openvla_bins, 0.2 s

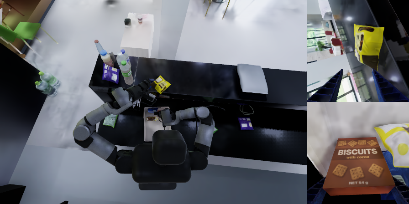R 90 100 1226, -3 1 100, -100 2 -3, 102. L -8 -129 900, 62 -38 69, -37 64 67, 61. Camera 1281, 1 -36 -93

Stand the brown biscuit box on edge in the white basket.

128 128 127 128 128 128 255 128 128 128 128 128 128 151
